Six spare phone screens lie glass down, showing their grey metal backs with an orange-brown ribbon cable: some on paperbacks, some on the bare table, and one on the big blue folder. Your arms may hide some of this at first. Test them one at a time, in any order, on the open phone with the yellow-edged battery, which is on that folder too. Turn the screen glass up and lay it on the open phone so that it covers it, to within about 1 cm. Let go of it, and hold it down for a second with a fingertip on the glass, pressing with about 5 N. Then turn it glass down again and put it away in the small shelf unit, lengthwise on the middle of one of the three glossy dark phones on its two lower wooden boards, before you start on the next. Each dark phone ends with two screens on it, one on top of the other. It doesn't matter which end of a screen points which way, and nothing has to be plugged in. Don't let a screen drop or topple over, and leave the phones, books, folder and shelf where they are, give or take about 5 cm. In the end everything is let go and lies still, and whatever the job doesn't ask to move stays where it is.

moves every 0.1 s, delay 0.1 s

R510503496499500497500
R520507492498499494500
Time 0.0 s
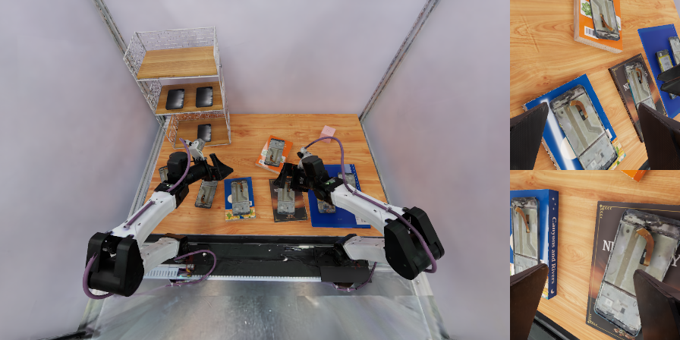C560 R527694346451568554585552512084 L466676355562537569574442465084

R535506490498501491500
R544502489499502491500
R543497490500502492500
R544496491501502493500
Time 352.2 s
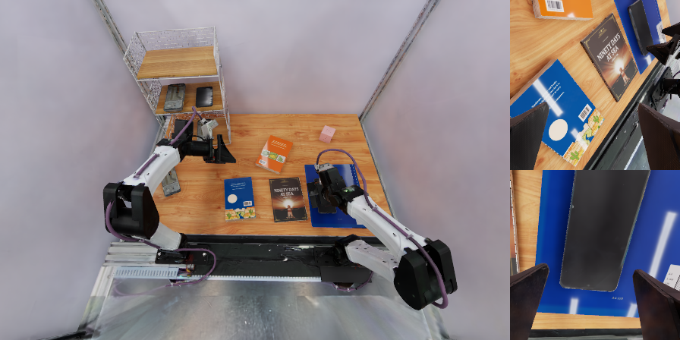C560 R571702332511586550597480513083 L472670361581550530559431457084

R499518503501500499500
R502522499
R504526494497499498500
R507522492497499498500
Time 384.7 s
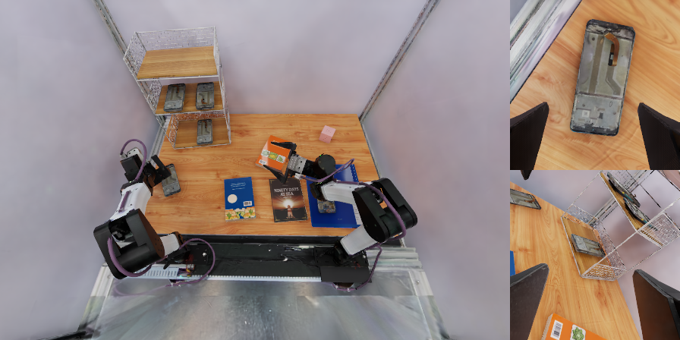C560 R508655357404483524529437572083 L389693355468568566582485555084

L509514496496502498500
L509515495495502498500
L508513495496501498500
L507511496496501499500
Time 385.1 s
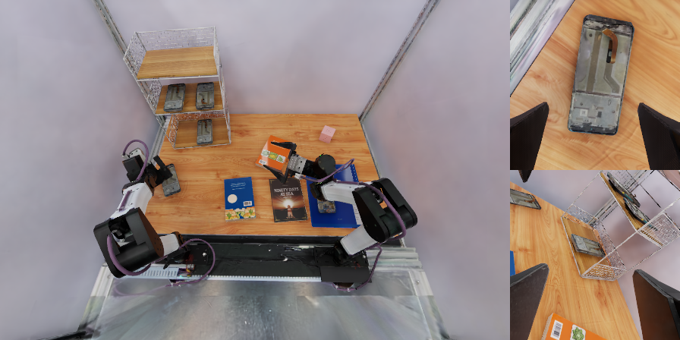C560 R508655357404483524529437572083 L390695355469569566583485554084

L506510496496501499500
L506508496497501499500
L506508496497501499500
L506508496497501499500
L505508497497501499500
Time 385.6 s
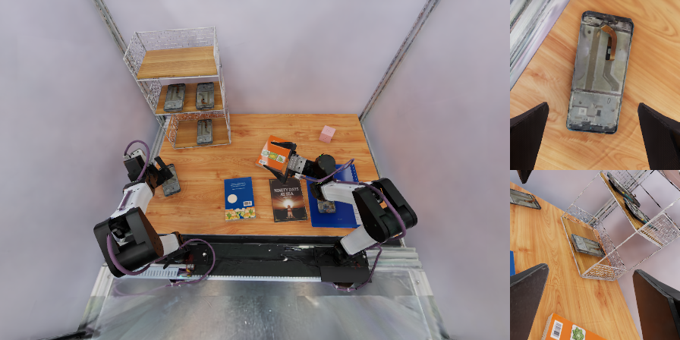C560 R508655357404483524529437572083 L391696355470569566583485554084

L503506497
L501504497
L500503497
L500501498
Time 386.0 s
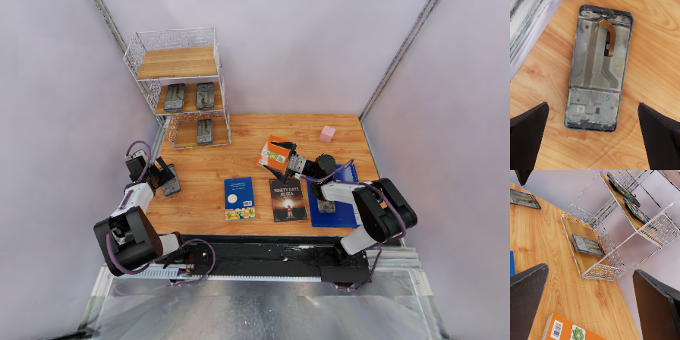C560 R508655357404483524529437572083 L392698355471570565584486553084

L500501498
L500501498
hold
hold
hold
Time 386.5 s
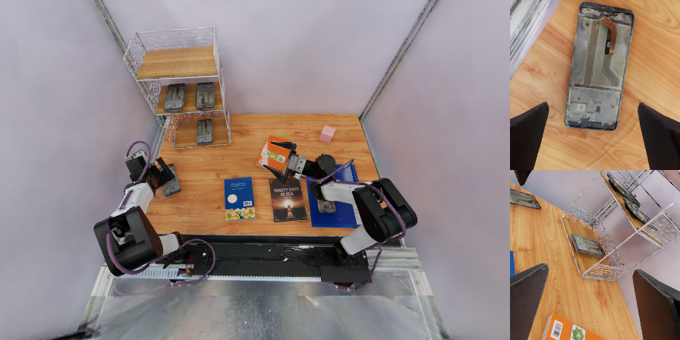C560 R508655357404483524529437572083 L392698354471571564583486553084

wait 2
L498501504502500501500
L497503508504500501500
L496511509504500501500
L496518510505500501500
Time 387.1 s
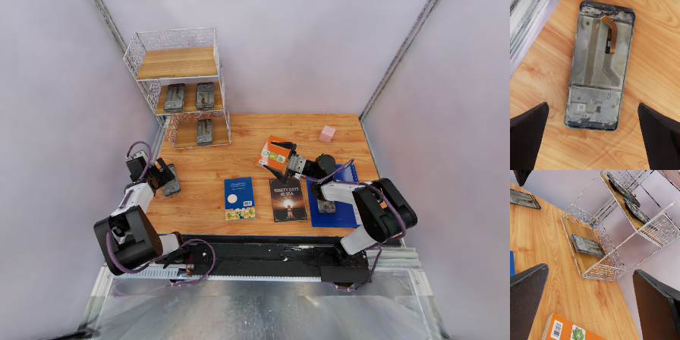C560 R508655357404483524529437572083 L392699354471571564583486553084

L497522510505500501500
L496521510505500502500
L495510511506499502500
L496505512506499502500
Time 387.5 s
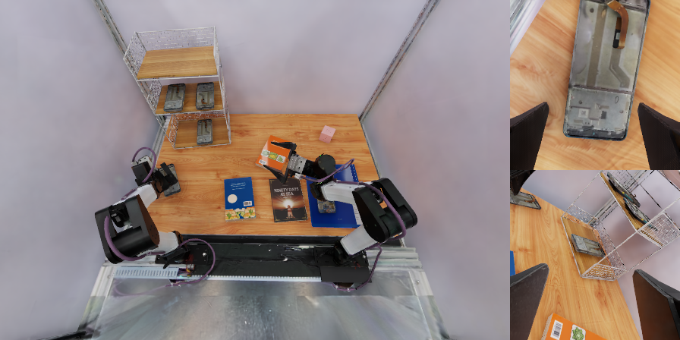C560 R508655357404483524529437572083 L392709354472573563583486554084

L497504511506500502500
L498502509505500501500
L501505506503500500500
L502503505
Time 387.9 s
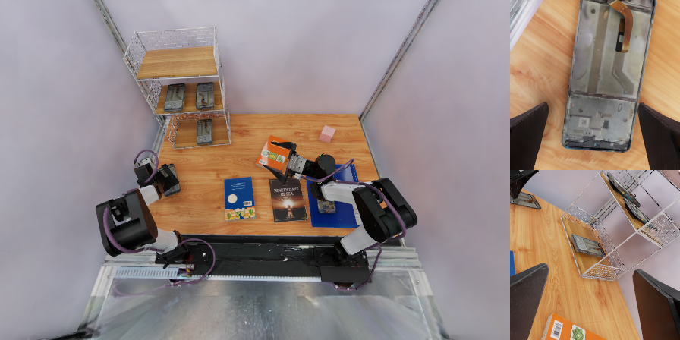C560 R508655357404483524529437572083 L392712355471572564583486554084

L503501507503500501500
L505500507502501502500
L506500506500504505500
L506501504499507508500
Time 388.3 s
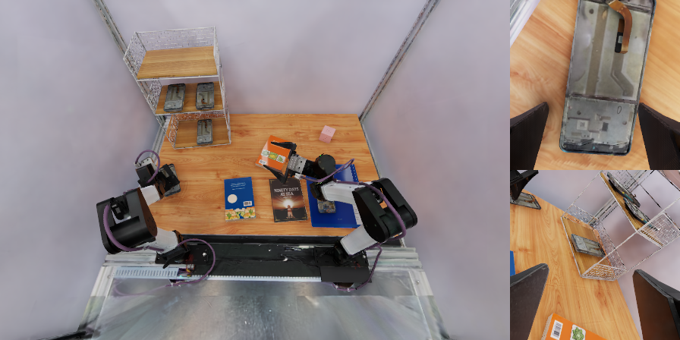C560 R508655357404483524529437572083 L392712355470571564584487553084

L506503502497510511500
L505504501496512513500
L505503501497510511500
L504503501498508508500
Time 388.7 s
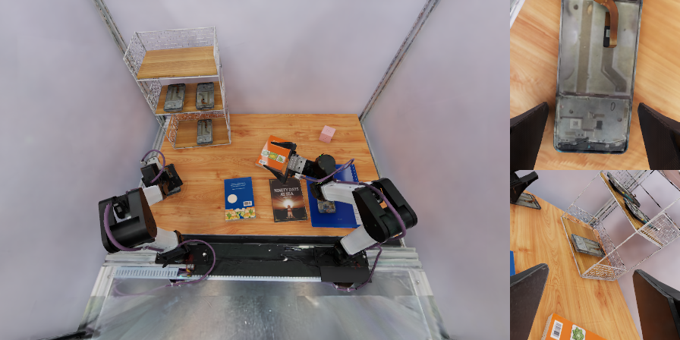C560 R508655357404483524529437572083 L395713356470571564588495547084

L502502501499505505500
L501501501500503503500
L501500502500503502500
hold
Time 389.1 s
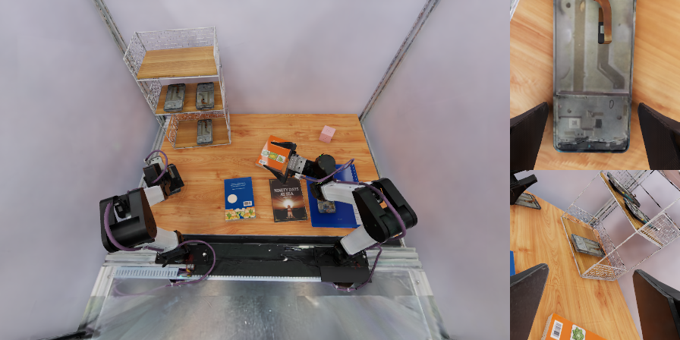C560 R508655357404483524529437572083 L395714356470571564590499543084

hold
L501500502
hold
hold
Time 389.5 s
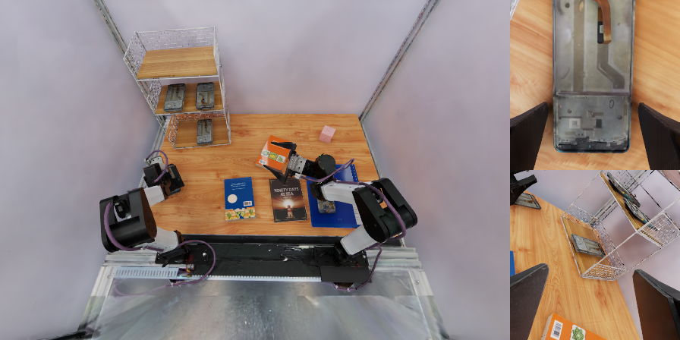C560 R508655357404483524529437572083 L395714356470571564591500542084

hold
hold
hold
L500500500501500500478
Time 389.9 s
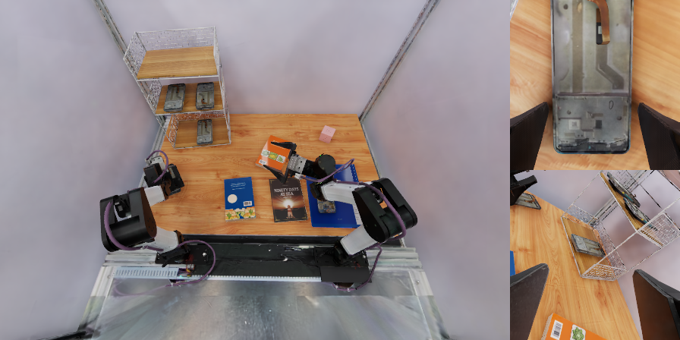C560 R508655357404483524529437572083 L395714356470570565591501541084

L500500500501499500478
L500500500500499500483
L500500500500499500487
L500500500500500500487
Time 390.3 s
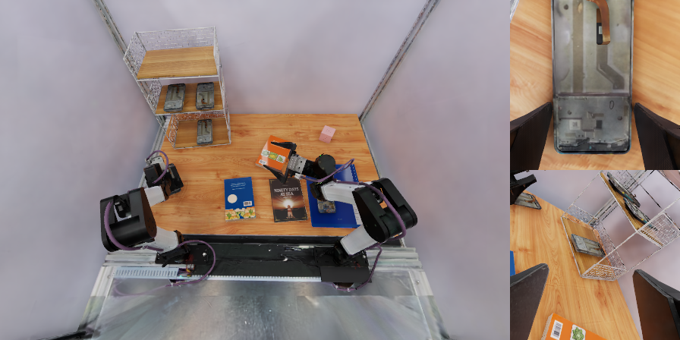C560 R508655357404483524529437572083 L395714356470570565591501541076

L500500500500500499487
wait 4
R499507497493496497500 L500490498
R498514495486492495500 L501481496498499499490
R500510496481488493500 L502467492
R502500498479486493500 L503454491
R503492500483487494500 L502453494
R503480505489491497500 L509450495501500496490
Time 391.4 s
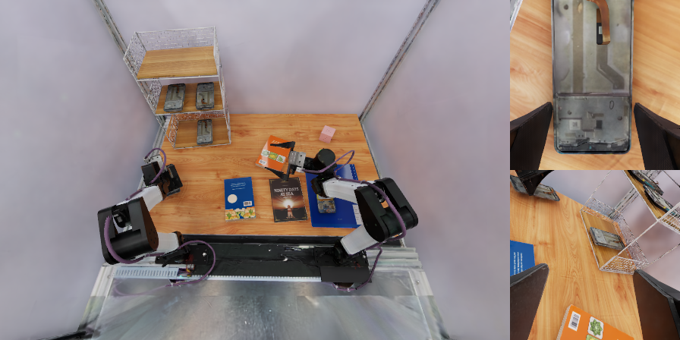C560 R509659358402492520521447582083 L397707353471572563591501541076

R502474509494495499500 L516451494499500492490
R494477511500500502500 L529460492494501485490
R488484510504503503500 L539466493490501480490
R482501503502503503500 L549476492487502476490
